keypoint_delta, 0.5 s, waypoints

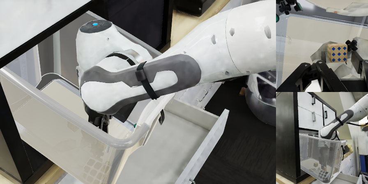R -104 716 590, -4 100 -7, -38 -8 -92, 49. Camera 784, 0 68 73, 100 0 0

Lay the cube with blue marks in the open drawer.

R500500500498498499501500508
